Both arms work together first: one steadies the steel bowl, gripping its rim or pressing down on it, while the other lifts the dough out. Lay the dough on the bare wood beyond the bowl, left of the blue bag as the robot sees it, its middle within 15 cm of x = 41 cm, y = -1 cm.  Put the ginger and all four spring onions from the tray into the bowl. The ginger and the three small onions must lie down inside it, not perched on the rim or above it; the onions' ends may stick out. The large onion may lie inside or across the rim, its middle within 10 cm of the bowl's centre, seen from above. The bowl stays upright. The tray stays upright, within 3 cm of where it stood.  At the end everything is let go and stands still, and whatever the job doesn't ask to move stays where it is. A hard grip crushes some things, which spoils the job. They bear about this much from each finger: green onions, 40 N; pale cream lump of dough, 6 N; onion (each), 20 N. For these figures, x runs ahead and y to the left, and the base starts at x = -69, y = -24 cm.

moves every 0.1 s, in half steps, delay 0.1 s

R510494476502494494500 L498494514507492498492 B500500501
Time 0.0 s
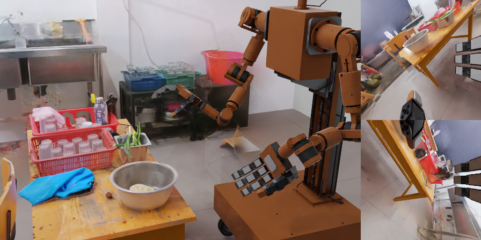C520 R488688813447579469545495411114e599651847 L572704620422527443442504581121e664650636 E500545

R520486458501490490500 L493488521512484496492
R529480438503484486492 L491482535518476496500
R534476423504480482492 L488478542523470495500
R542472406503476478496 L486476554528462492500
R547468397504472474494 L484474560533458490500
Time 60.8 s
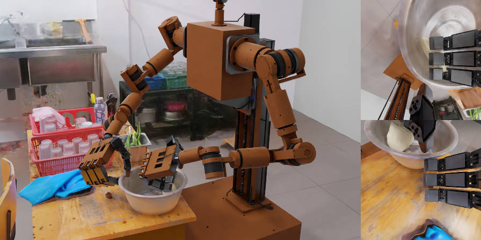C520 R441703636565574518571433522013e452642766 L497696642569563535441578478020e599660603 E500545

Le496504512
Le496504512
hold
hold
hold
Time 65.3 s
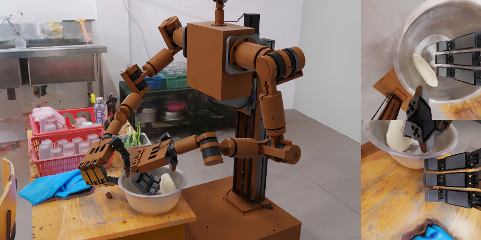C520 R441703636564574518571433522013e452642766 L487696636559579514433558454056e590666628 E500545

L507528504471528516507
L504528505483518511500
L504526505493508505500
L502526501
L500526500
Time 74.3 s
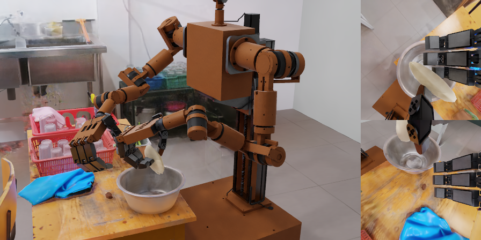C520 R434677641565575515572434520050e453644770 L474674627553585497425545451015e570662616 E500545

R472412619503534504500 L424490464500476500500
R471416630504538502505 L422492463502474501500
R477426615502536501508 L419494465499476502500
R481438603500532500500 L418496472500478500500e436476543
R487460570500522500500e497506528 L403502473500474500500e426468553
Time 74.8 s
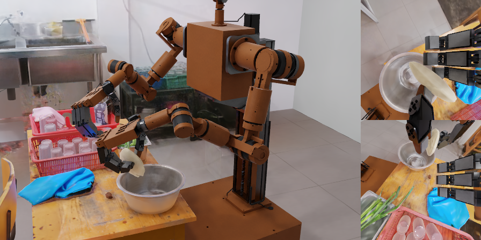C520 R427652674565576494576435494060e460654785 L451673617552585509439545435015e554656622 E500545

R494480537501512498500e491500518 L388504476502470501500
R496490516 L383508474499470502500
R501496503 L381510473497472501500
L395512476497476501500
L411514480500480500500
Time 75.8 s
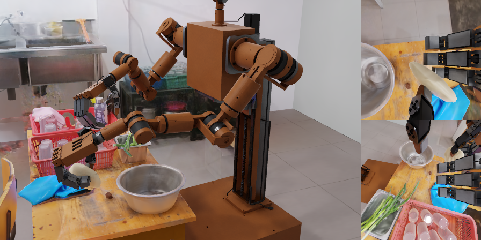C520 R426650679565575490575434489059e460655788 L411685609547585525462545419015e529639631 E500545

L490584497
L494576494
L495564493
L495550493
L495540493
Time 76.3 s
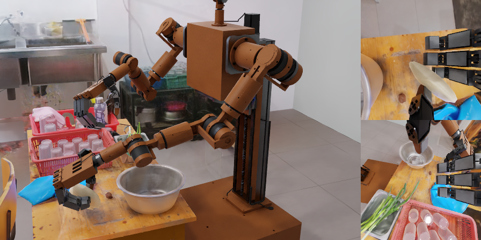C520 R426650679565575490575434489059e460655788 L410706609547584526462545419015e530639625 E500545

L497528494
L498518492
L498508492
L497498494
L500500496
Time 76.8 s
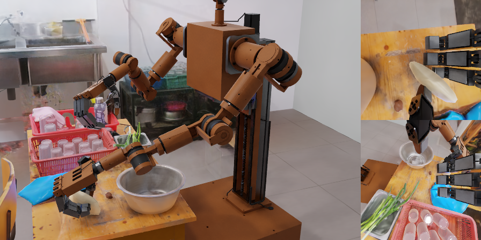C520 R426650679565575490575434489059e460655788 L410712609547584526462545419015e529637618 E500545

L500500496
L501500494
L501500494
L499500497
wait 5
L497502494
L492506489503498499500
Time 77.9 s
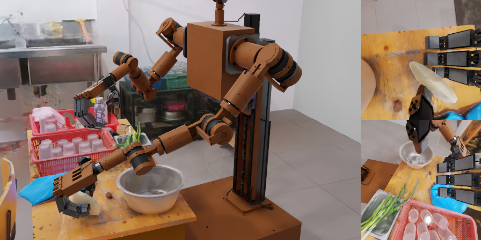C520 R426650679565575490575434489059e459655788 L409712608547585526462545419015e528636618 E500545

R500500500500500500505 L487504482504496500510
R500502500499500502505 L488508480503496499510
R500500500 L495504479503498499509
L504500480504498497510
R500492500500500500506 L509492475505498498515
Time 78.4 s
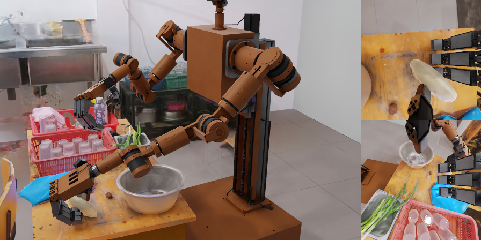C520 R426651679565575490575434489064e458658787 L407712603546584530465548420031e526635613 E500545

R500492500500500500506 L511488474504498497517
R500494500 L513488471502498496515
L514488469500500496513
R503502506500502500507 L512494468502500496511
R509506514502502501507 L509496466502500496510e497494489
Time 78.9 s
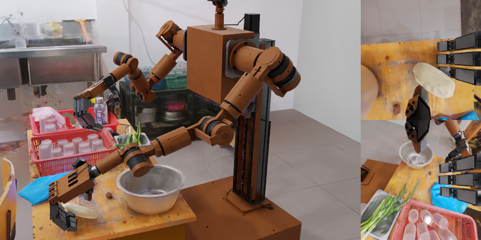C520 R426650679565576490575434489071e459658787 L410709596548581533467552421063e527636610 E500545

R517510527505504503505 L505496464504498497509e492488489
R522516539507508504506 L502498467504498500509
R530520550508510506506 L498496474
R537522558510510507508 L494492481503498499505
R542524566511512508507 L492466489
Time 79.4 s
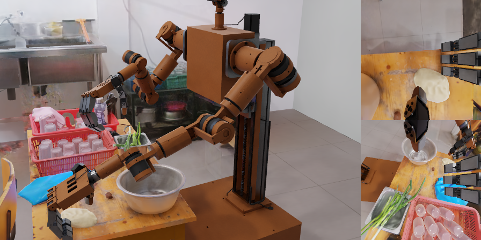C520 R432653688561579490577438482085e466661789 L411708587549580535469553421077e526632607 E500545

R544528571512514507507 L488440496
R544530574515514506507 L493426492496502500495
R527518544507508504508 L499456493496502500495e501490507
R532524542502510501500e894368401 L499448497e494476515
R528510533502508501500e765358442 L495458502
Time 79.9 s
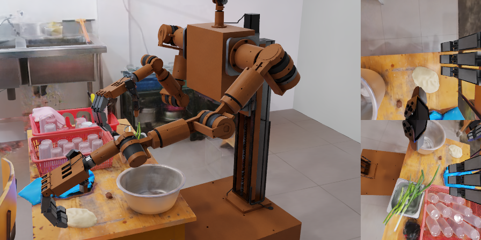C520 R442660705552585496580449469098e512659787 L409693586549580535469553421073e525626605 E500545

R536522547503516499507e672366513 L501480507
R526510536504510502507 L501488507
R533512549508510502500 L501486507499500502500
R541520563511512506506 L510500541492500507495
R546522570512512507506 L521512570484500509495
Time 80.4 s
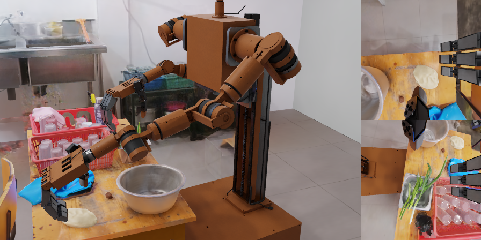C520 R449663716550586492577452459106e551633788 L408688588547582534468551420070e526620609 E500545

R541520563511510506500 L536530599476500512500
R538518557511508506500e556422530 L543538618472500514500e573586668
R529516543507508504506e543440516 L547540629469500515500e575564674
R523514533506506501506 L546542643475498516500
R512506520 L544538626476498515500
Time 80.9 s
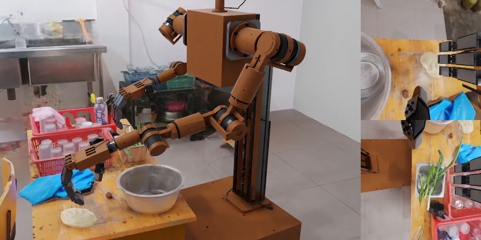C520 R459669730546589496575459448114e567611798 L418696617535593514463527411067e543636640 E500545

R506502510 L539532614476498515500
L526522582483500511500
L516512554489500508500
L508506523494500503500
L503500506
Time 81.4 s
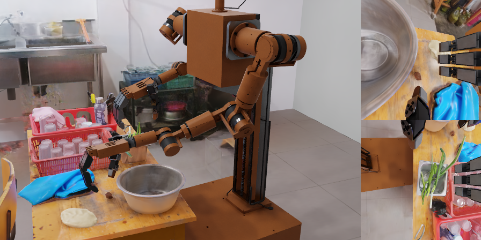C520 R460669732545589496575460447114e569607798 L425703639525597498462508408068e555638659 E500545

hold
hold
hold
hold
L499510497499502497495
L499524497497504496495
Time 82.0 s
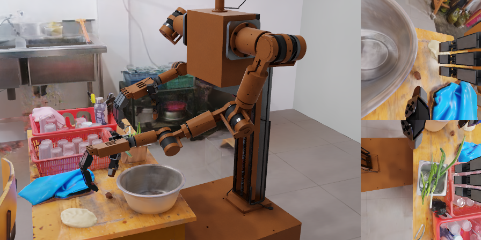C520 R460669732545589496575460447114e569607798 L425703639525597497462507408061e554638658 E500545

L498534495496506495500
L499540493495508493500
L500536491495508493500
L498530492496508495500e486502458
L498518495497504496496e490502468
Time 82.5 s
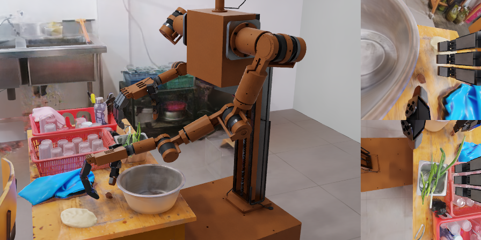C520 R460669732545589496575460447114e569607798 L425712638530595493457506410062e551638652 E500545

L500506496
hold
hold
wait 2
L502512501496502503500
L506524501495504504500
